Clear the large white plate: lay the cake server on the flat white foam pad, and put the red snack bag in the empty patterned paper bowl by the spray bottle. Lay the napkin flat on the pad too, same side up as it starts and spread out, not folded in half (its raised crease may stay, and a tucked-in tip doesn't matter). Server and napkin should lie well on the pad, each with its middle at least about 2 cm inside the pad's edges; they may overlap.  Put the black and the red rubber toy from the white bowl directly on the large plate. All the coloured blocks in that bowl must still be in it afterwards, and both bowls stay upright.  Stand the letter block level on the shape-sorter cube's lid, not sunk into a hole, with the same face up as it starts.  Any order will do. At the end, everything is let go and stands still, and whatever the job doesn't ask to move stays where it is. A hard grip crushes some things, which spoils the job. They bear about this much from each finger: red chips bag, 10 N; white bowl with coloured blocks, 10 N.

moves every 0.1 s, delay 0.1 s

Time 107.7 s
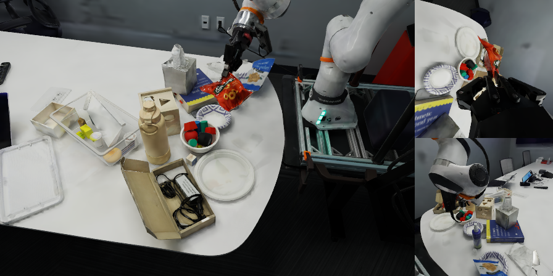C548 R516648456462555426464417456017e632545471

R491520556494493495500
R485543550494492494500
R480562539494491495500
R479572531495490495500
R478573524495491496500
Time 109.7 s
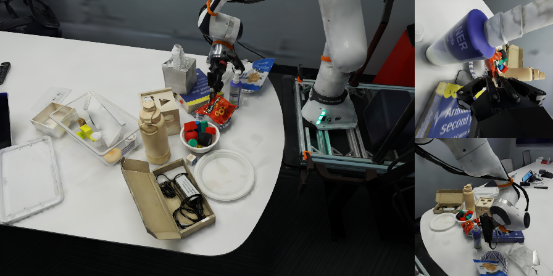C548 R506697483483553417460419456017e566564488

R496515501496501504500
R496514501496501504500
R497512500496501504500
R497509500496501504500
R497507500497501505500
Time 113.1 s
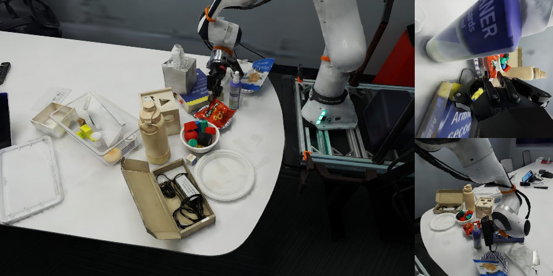C548 R505702483481550415462417460033e562569491

R505486522
R504478525503498502500
R504472525506496503500
R502467515511492505500
R500464506515489506500
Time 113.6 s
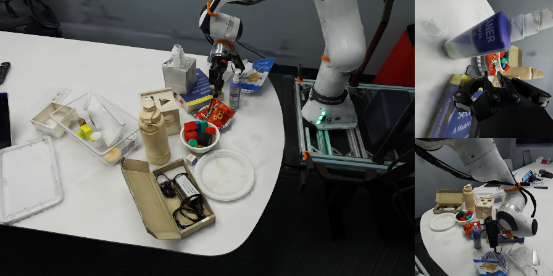C548 R507698491483552416464418456033e565567492

R498463498519487506500
R499465493522486507500
R500467485523485507500
R501468480523485507500
R501472470523485507540
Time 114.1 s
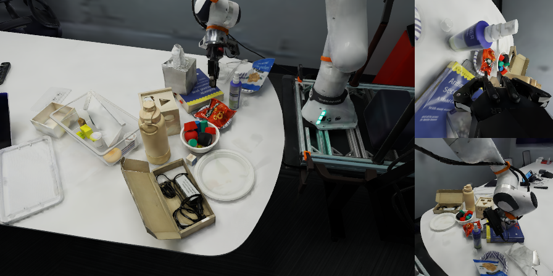C548 R506687491494568427480428434033e575557484

R500475462523486507540
R498482447522486507537
R497486436522487507528
R496491428521487506519
R495493426521488506509
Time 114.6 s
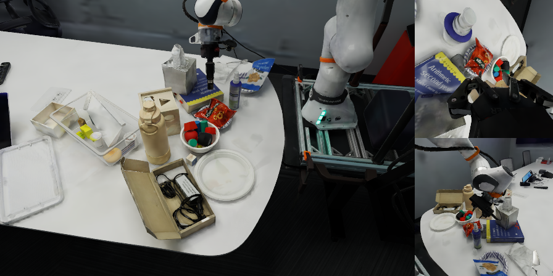C548 R503680474502585448499448415067e588549475

R495494428520488506500
R494495431519489506500
R494496439517490505500
R493497445516491505500
R492500454513492505500
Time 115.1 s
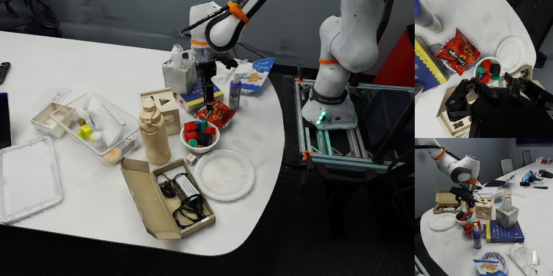C548 R501679446506595471515470406073e593547467

R490503460511493505500
R490509469509495504500
R489516475507496503500
R490519483505498503500
R490521488503498502500
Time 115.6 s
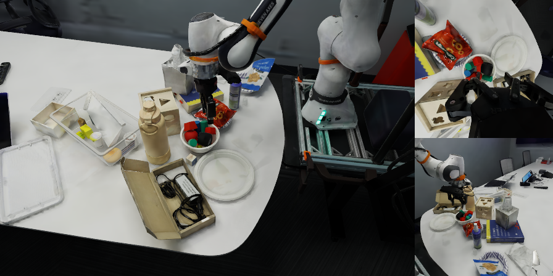C548 R500680432505599484523483404073e592548463

R491518493
R491515495
R492509495
R492505495
R493502495
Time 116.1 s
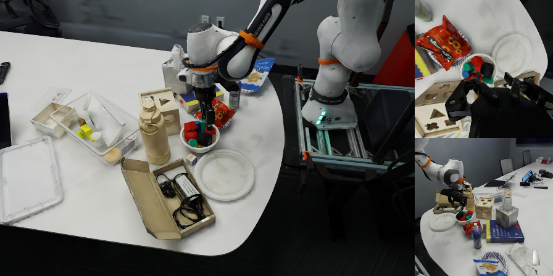C548 R500686431506599486524485404073e588549461

R493501495
R494501495
R494502495
R496502496
R497502497
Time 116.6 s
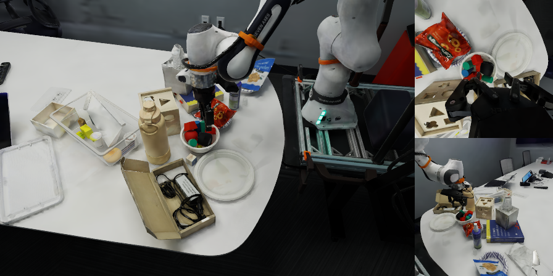C548 R499686430504599486524485404073e587550461

R498501499
hold
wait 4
R500506501
R500511500
R500522500
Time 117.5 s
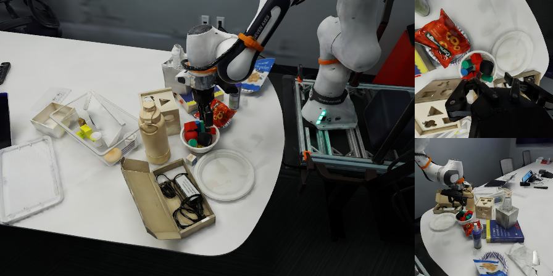C548 R498686430504599486525486404073e586550460

R500530500
R500534499
R500535499
R500530498
R500525498
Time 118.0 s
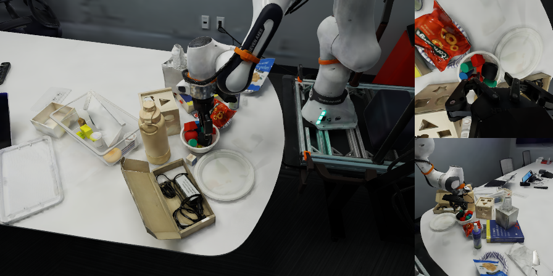C548 R498697430503599488524487404073e580553458

R499519498
R499515498
R499512498
R499509499
R499506499
